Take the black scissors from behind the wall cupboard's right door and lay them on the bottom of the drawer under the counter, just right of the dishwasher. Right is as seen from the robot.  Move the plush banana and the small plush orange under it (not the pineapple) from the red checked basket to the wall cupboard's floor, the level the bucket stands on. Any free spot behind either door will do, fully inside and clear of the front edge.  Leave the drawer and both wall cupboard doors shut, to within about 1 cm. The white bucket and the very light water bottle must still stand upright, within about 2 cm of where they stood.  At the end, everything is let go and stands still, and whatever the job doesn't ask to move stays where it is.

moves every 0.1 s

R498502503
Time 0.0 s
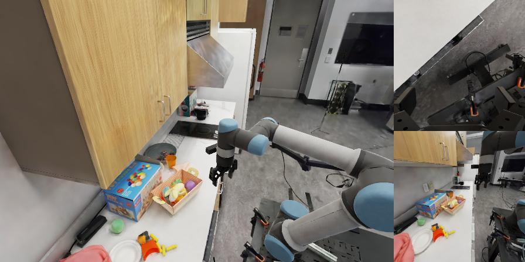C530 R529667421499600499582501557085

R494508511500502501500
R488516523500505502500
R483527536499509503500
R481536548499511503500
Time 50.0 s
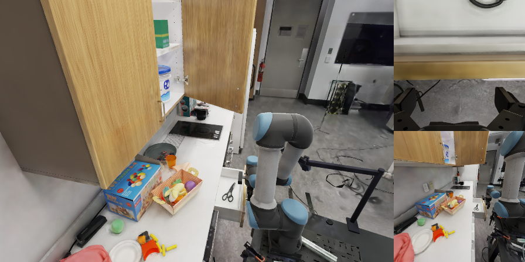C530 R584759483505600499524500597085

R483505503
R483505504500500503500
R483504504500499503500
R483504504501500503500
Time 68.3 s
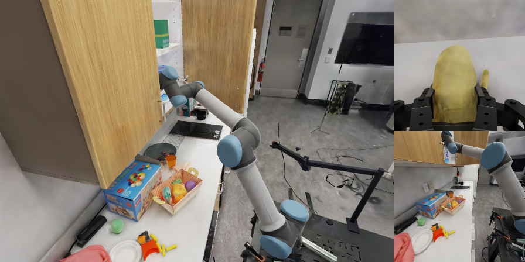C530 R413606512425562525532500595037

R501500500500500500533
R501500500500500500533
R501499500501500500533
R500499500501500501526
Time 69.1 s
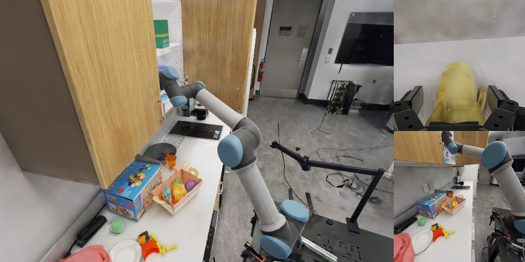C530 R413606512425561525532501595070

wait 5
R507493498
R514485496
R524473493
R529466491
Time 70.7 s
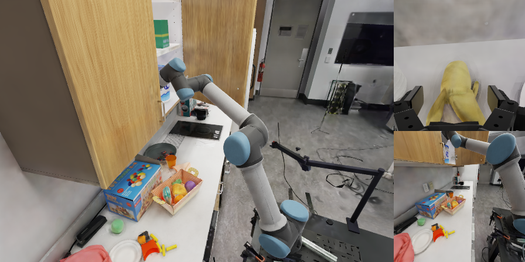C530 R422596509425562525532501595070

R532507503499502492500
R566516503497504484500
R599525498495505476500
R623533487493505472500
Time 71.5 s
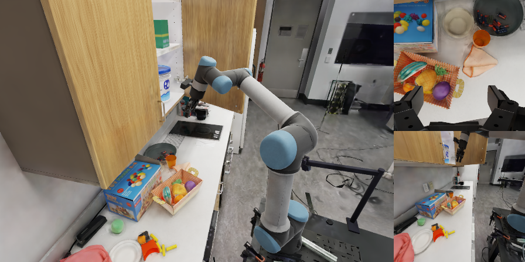C530 R493617494472595513537499593070

R565521467493499487500
R529510484497500494500
R507502496
hold
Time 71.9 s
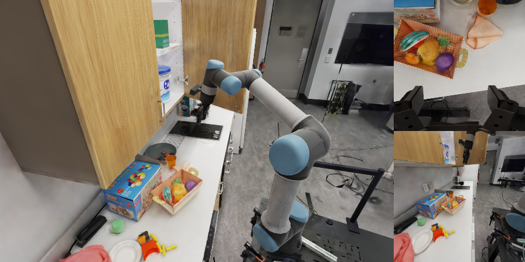C530 R505621487479597508537500593070

hold
hold
R496508500499500500500
R484528499497502498500
R467557495494505496500
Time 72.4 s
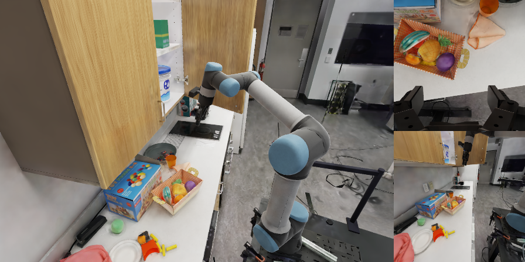C530 R502626487480598507538501592070

R452587488492508493500
R444611476492510492500
R444628462492512490500
R450635448493512488500
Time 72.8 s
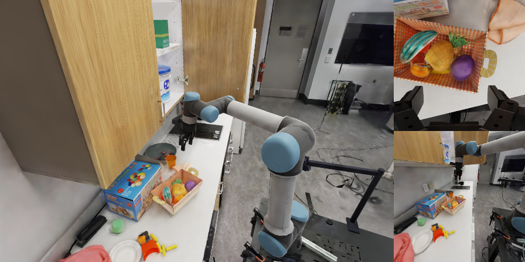C530 R483665478491600499550506586070

R471589463495508492500
R479586457497507492500
R486587451498508491500
R487609435497509488500
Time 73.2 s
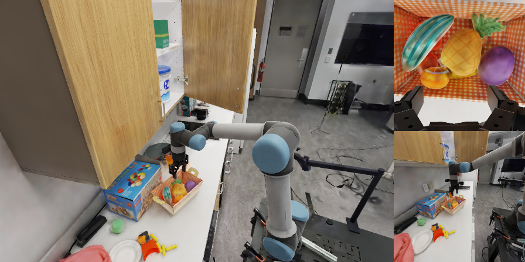C530 R475695464500600495558504581070

R496583446498507491500
R501554464499505495500
R501525483500502497500
R500508496
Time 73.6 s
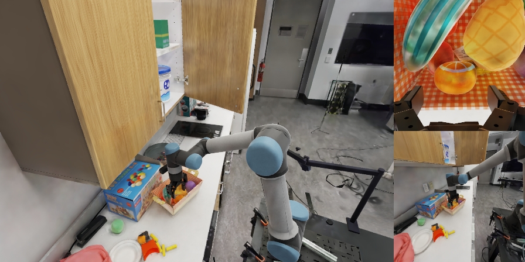C530 R474717450508599493564500577070

R499502499
R500502499
R500502499
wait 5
R500512500
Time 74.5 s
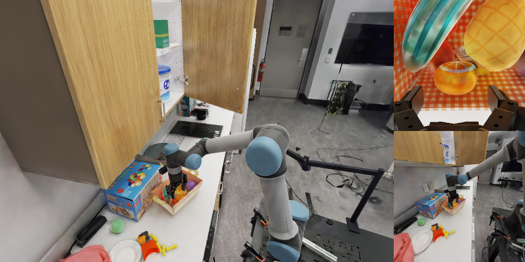C530 R474717450509599493564500577070

R501534499
R503543498
R503529498
R501509500
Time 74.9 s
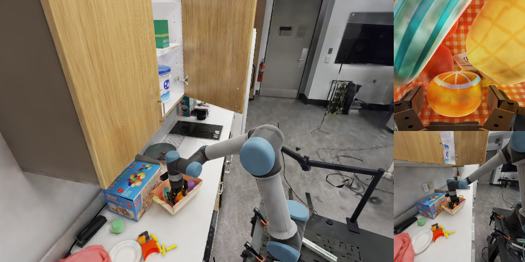C530 R474729449509599493564500577070

hold
hold
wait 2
R500500500500500500460
R500500500500500500460
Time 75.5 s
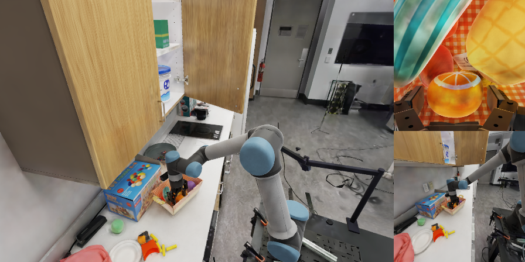C530 R474729449509599493564500577061

R500500500500500500460
R500500500500500500460
R500500500500500500460
R500500500500500500460
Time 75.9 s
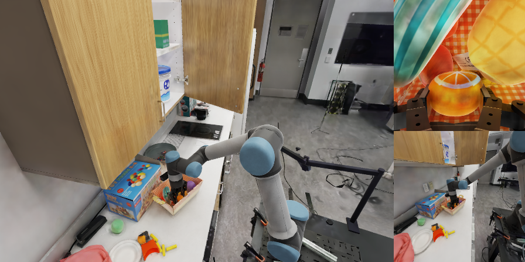C530 R474729449509599493564500577047

R500500500500500500460
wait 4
R499490500
R499480500
R499465501
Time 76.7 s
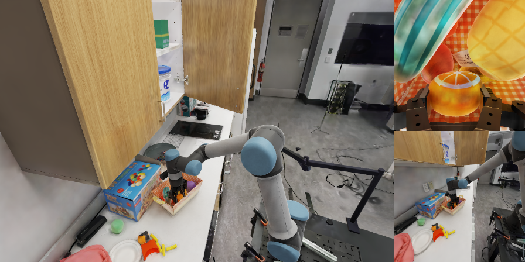C530 R474725449509599493564500577047

R500457501
R501444504501500502490
R503438506502501503490
R505434513504501506490
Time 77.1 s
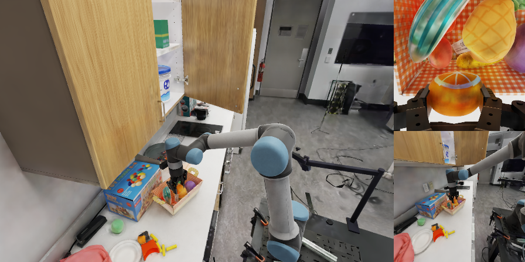C530 R475706450507600494564500577047

R506435517506501508490
R507436523508500510490
R508437524509500511490
R509438525510501511490
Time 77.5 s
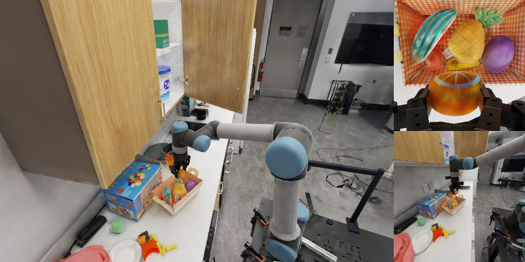C530 R478685458496600503564500577047

R509438525510501512490
R509437525510501511490
R508437526509500512490
R508437526509501511490
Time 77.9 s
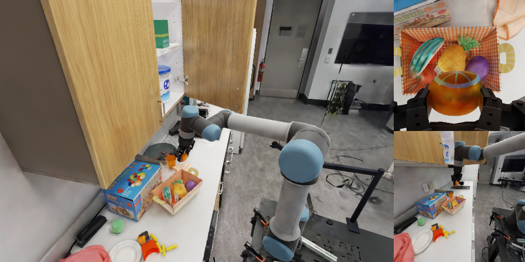C530 R481663466483597515565499576047

R509437526509501512490
R509437525510501512490
R509437524510500512490
R509437524509500511490
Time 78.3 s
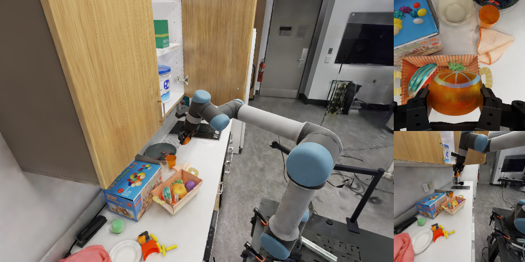C530 R484642475470592526565499576047

R509436524509500511490
R509436525509501512490
R509437524510501512490
R509437524509501512490
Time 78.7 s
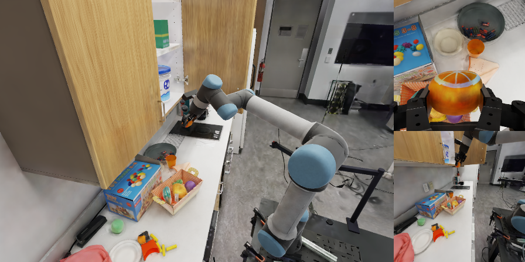C530 R487621484459583537566500575047

R509436524510500512490
R510436524509500512490
R510436524510500511490
R507458515506501507490
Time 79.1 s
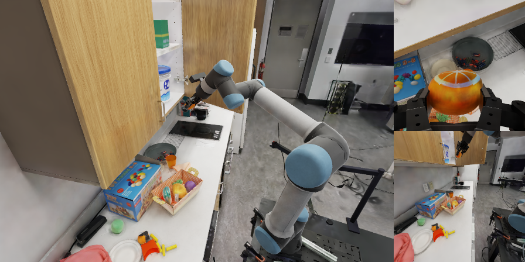C530 R490599492448573546566500575047

R503480506503501504490
R501498500
R501498499
R501498499
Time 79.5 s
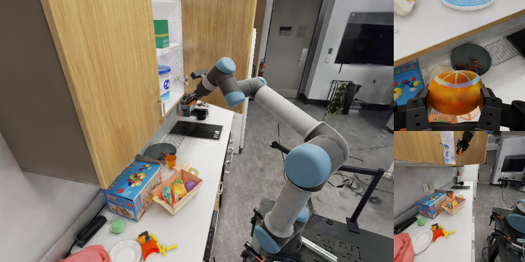C530 R491597493447571547567500575047

R501498499
hold
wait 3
R489500504500497500490
R460501515501490502490
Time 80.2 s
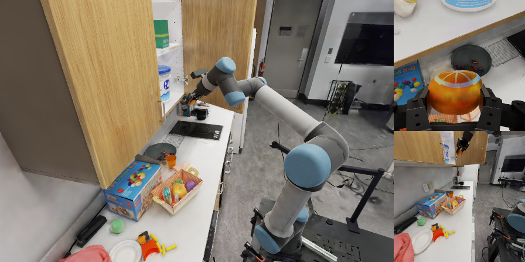C530 R489597494446571546565500576047

R422505527502482504490
R393513532504476506490
R385521529504474507490
R397526521504477507490
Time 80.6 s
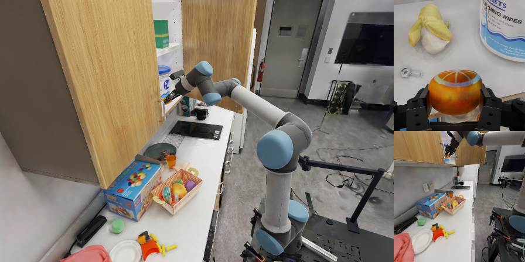C530 R454601505430564532542501591047

R429522513502484505490
R465513505501492502490
R490504501
R498501499
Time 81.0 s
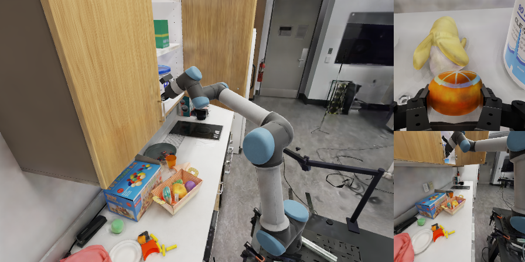C530 R441605508425562525532500595047

R498501499
R498501499
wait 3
R498506500
R495516501
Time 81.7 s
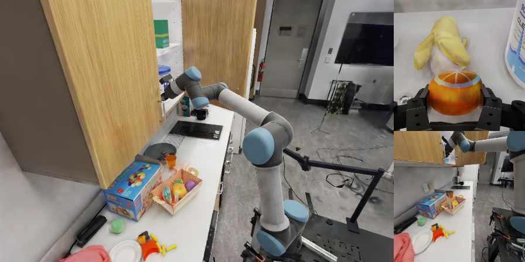C530 R440606508425562525532500595047

R494521501
R496515501
R498506501
R500502501
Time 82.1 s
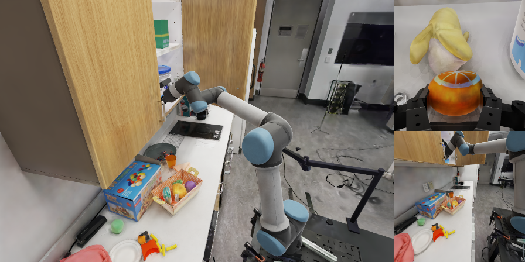C530 R439611508425562525531500595047

hold
hold
hold
hold
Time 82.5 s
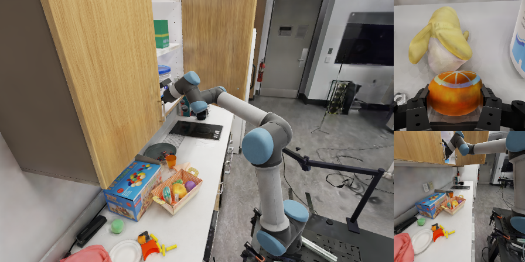C530 R439611508425562525531500595047

R500500500500500500524
R500500500500500500524
R500500500500500500524
R500500500500500500518
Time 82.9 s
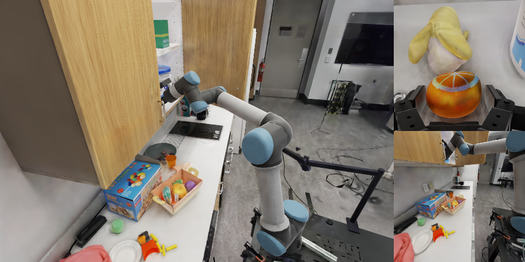C530 R439611508425562525531500595068

R500500500500500500506
hold
hold
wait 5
R507492498
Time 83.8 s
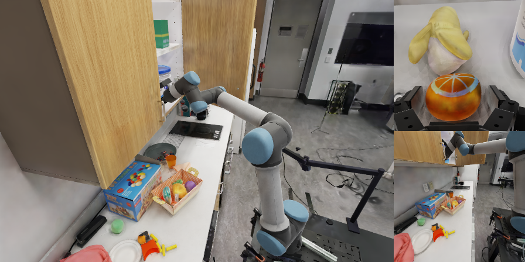C530 R439611508425562525531500595071

R514484496
R524472493
R529467491
R521475494
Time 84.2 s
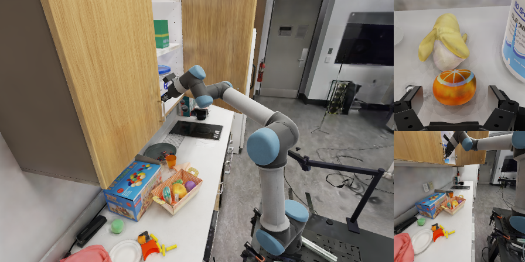C530 R447602506425562524532501595071

R510487497
R501497500
R501497500
R501498500
R501498500
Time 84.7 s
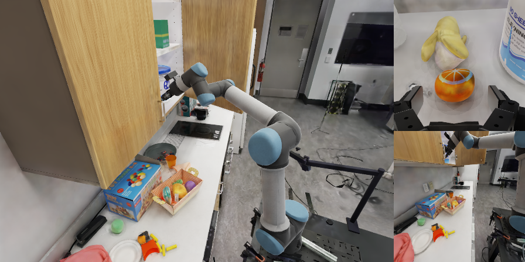C530 R448601505425562525531500595071

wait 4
R508496501500502500500
R529487501499506498500
R561475500498511496500
R592466495496516494500
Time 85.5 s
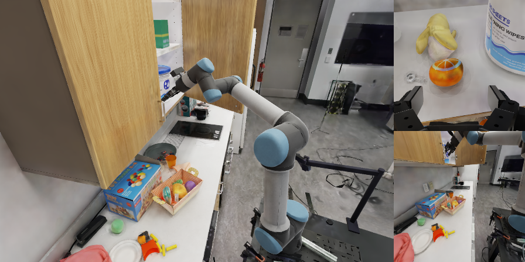C530 R462595505429564530539501592071

R616463486495521493500
R631466472494524492500
R636474457494526491500
R633485442493526491500
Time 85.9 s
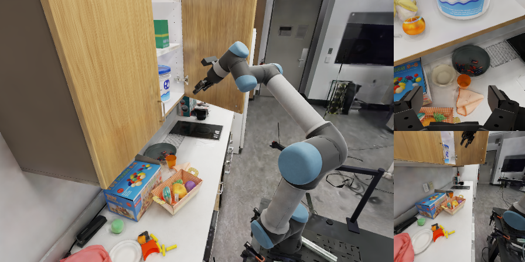C530 R507583493447573543565502576071

R621495433493525492500
R605505429493523493500
R584511434495520494500
R561513445496515495500
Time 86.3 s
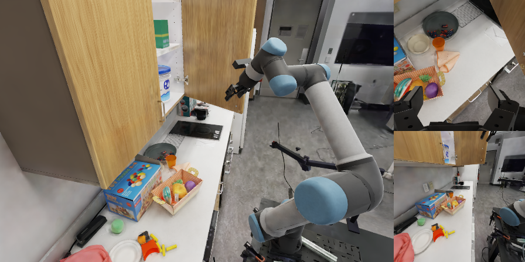C530 R543584467466580549583501556071

R537510465497509496500
R516506484498504498500
R504504497
R500502501
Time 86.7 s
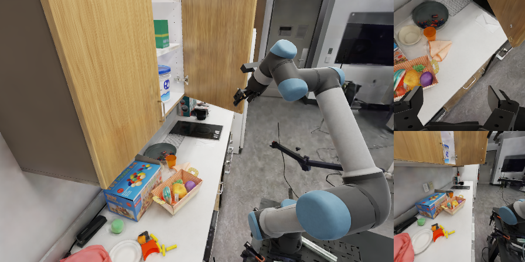C530 R549586460471582550586500551071

R500502501
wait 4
R499501502
R499502505499498500500
R500504509498495499500
R501505514497492499500
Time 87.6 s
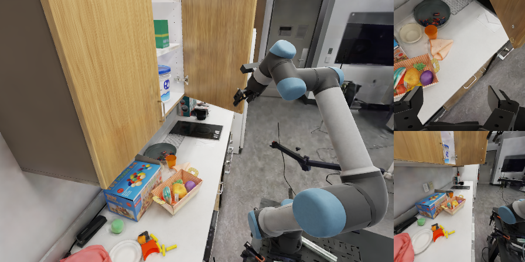C530 R549587462470582548585500553071

R501505518496490500500
R502505522496489501500
R503503525497488502500
R506501529499487504500
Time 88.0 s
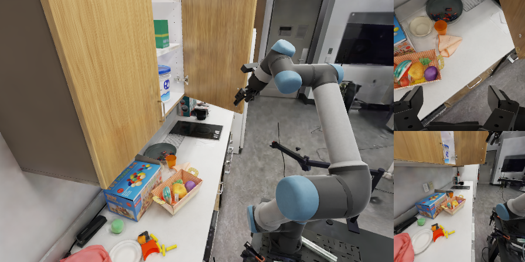C530 R550589470462584539576504565071

R508498532501486506500
R512496535502487507500
R514492536504488508500
R518489537506490509500
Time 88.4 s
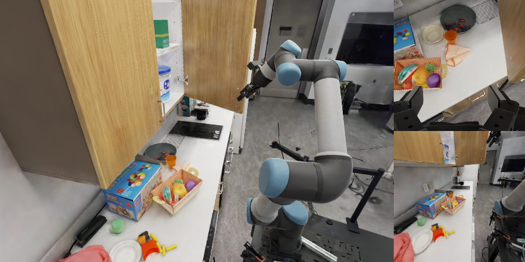C530 R555587483449579534564508577071

R520487537509492510500
R523486536510494509500
R524485533511495509500
R524485529510496507500
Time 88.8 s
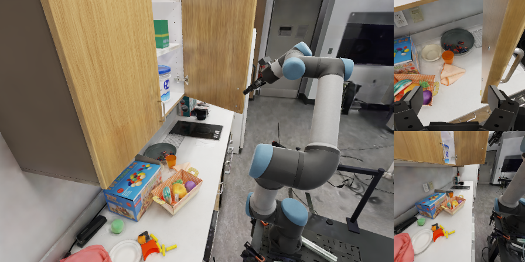C530 R563583495438568539557505582071

R522486525509498506500
R517489519507499504500
R511493512505500503500
R505496505503500501500
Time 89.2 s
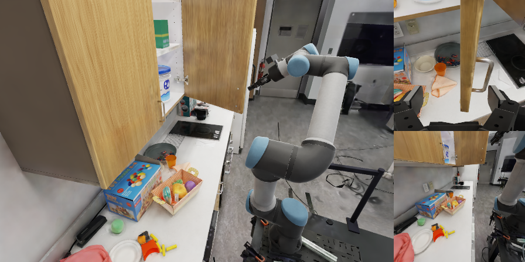C530 R569580501434562543555501583071

R502498501
hold
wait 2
R495499503
R490499507
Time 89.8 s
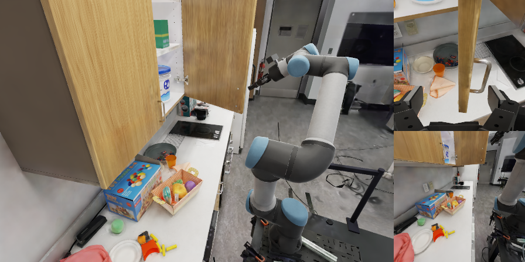C530 R568579502435562544555500583071

R486499509
R489500508
R488501506
R487501506
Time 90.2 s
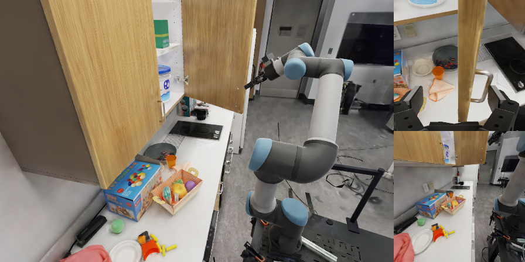C530 R564579504435562544556500583071

R484501506
R484501507
R484502507
R485502506
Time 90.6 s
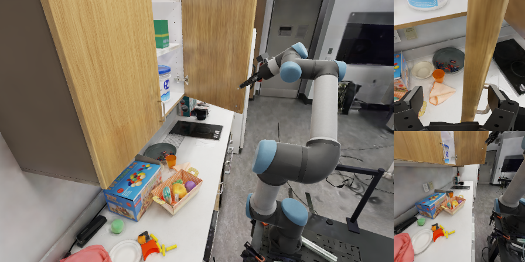C530 R559579506435562544556500583071

R487502499499499500500
R488502492499498500500
R489501488
R488501487500498500500
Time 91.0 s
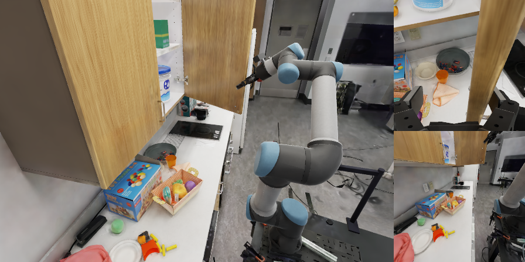C530 R555579505434562543554500584071

R488501487500498500500
R488501486
R488500486500498500500
R489500487500498500500
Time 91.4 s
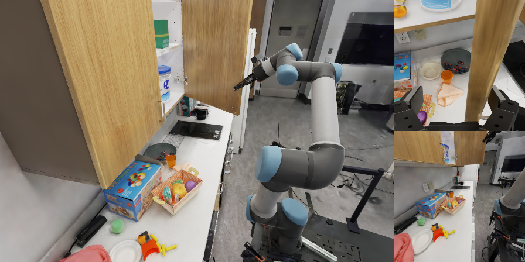C530 R550579500433562541552500585071

R489501487500497500500
R488501487
R487501487500497500500
R486500487
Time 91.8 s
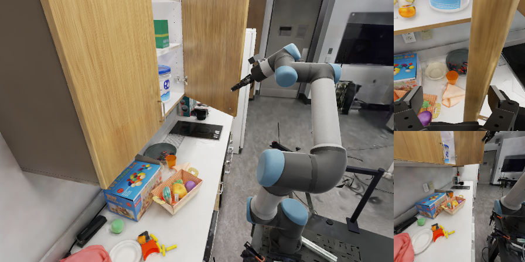C530 R546579496432562539550500587071

R487501488500497500500
R487501487
R487501487500497500500
R491500490
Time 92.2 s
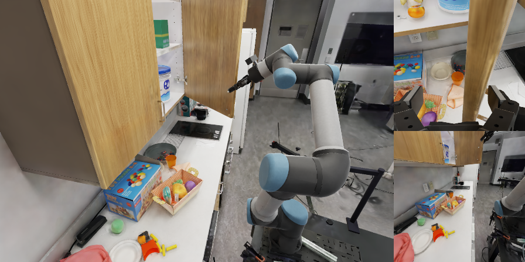C530 R542579492431562538548500588071

R490500491
R489500491500498500500
R486500489
R486500489500497500500
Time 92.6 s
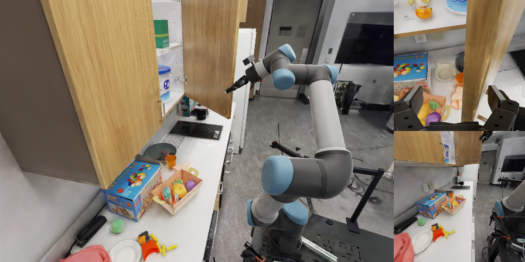C530 R538579489430562536546500589071

R486501489
R486501488500497500500
R486501489
R490500492
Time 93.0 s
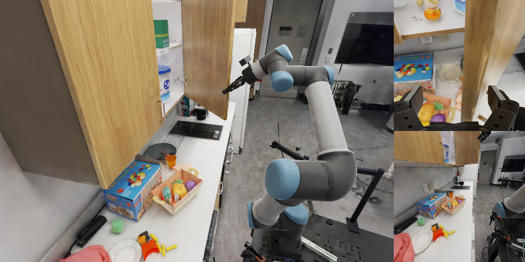C530 R533579485429562534543500590071

R489500492499499500500
R489500492499498500500
R485501490500497500500
R485500491
